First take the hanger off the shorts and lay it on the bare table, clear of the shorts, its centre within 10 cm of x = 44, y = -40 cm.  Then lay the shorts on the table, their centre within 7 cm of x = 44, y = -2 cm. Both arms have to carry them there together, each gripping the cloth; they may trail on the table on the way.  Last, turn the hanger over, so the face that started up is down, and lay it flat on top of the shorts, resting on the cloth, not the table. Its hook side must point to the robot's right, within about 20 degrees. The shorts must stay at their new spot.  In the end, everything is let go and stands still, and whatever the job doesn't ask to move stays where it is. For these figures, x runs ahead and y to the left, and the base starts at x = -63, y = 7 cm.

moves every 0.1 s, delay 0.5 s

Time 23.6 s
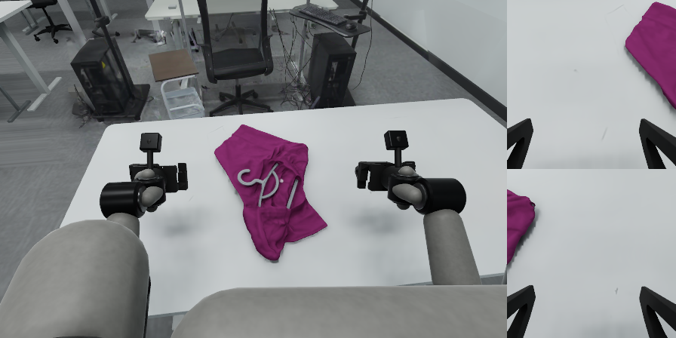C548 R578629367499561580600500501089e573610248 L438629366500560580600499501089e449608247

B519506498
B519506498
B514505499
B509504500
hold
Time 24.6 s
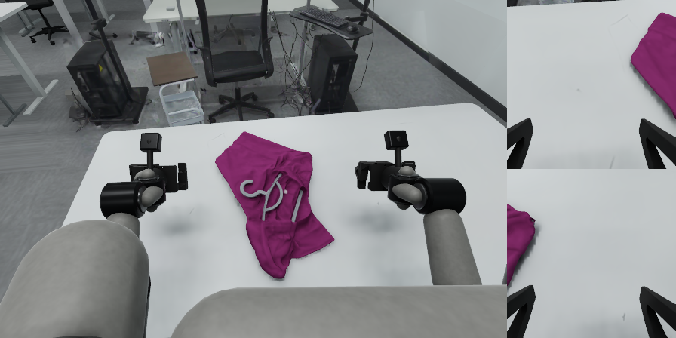C548 R578629367499561580600500501089e573610248 L438629366500560580600499501089e449608247

R462505502494496501483
R449506503492495502483
R436507504491493503477
R438507504491494502487
R436507505490493503478
R436507505490493503487
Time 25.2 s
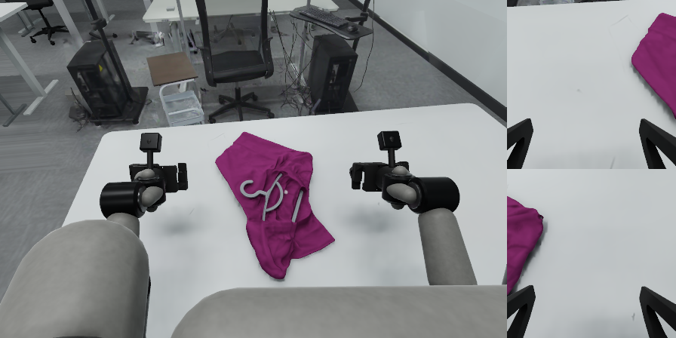C548 R572631367497563578600501503085e571610250 L438629366500560580600499501089e449609247

R440507506491494502479e462495524
R441508506492494502487e459493521
R456515506494496504492
R474520507497498503500
R492519507
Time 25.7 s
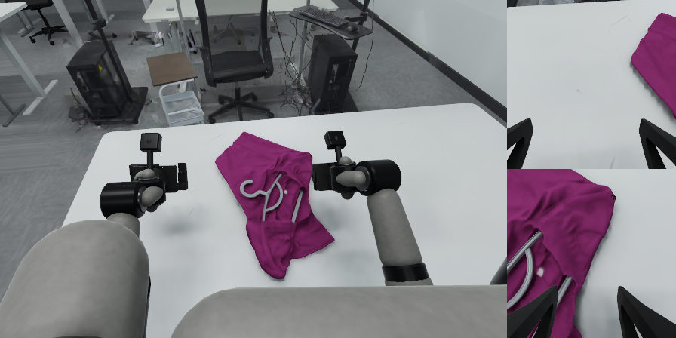C548 R541636368485575565599507515046e562610260 L438629366500560580600499501089e449608247

R496514504
R499504504
R499500503
R500498502
R500498502
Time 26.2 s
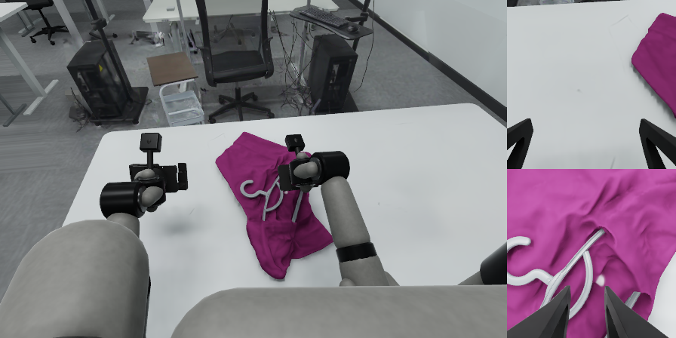C548 R520644370478581555597512521028e549608267 L438629366500560580600499501089e449608247

R499498501
hold
hold
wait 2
R499507503
R498514506
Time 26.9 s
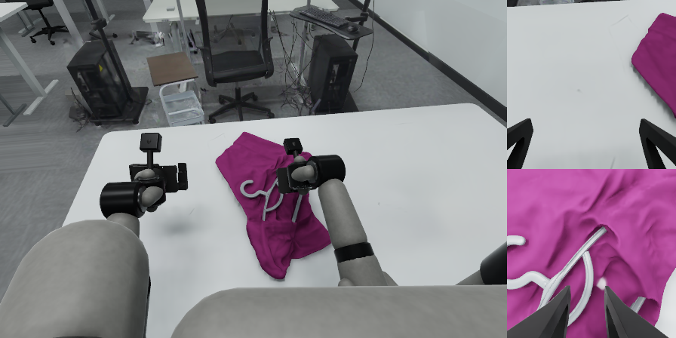C548 R519647371478581555597512521028e549608268 L438629366500560580600499501089e449608247

R497523507499499499500
R497526509
R497520507e492496505
R499513504e491498502
R497506502
R498507499
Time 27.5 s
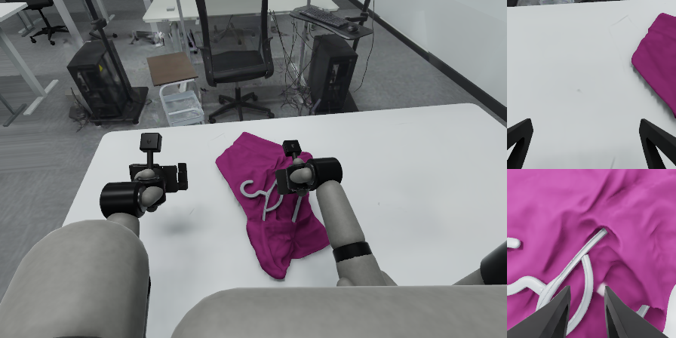C548 R519651372478581555597512521028e548608269 L438629366500560580600499501089e449609247

R500505498499500500472
R500501499499500500472
R499500499500500500485
R500501498499500500491
R500501498499500500492
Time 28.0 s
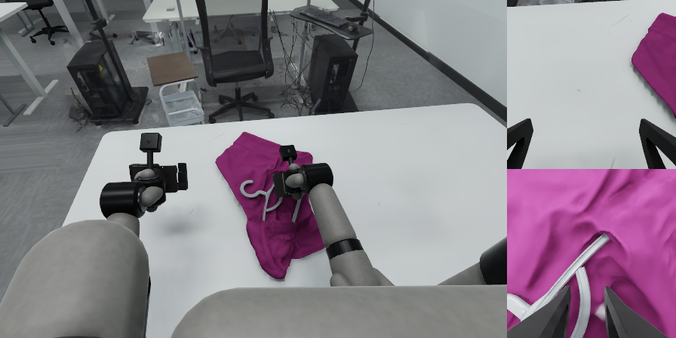C548 R518658376478580555597511522028e546607271 L438629366500560580600499501089e449609247

R499500499500500500492
hold
hold
hold
hold
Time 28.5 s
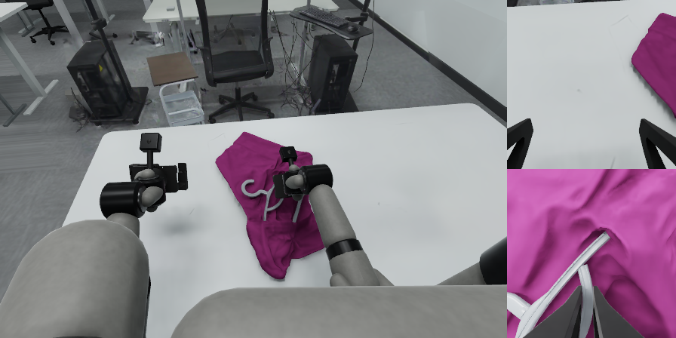C548 R518659376478581555597511522009e546607271 L438629366500560580600499501089e449609247

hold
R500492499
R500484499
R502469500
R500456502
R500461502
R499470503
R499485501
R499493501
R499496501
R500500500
